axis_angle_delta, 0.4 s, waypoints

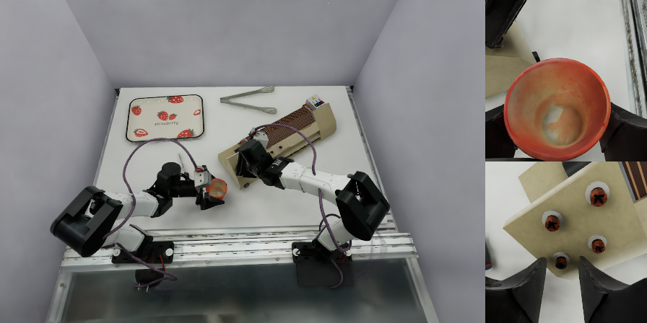R 281 -29 101, 64 32 -70, 11 -94 -33, 34. L 190 47 88, 14 -96 -23, -99 -14 1, 66. Camera -189 -6 958, 50 -3 -86, -1 -100 3

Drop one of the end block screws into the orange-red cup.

right position: 0.0 0.0 -0.2; rotation: -0.88 0.35 -0.32 0.3; gripper: 2.7
left position: 0.0 0.0 0.0; rotation: -0.57 -0.79 -0.20 0.2; gripper: 4.0
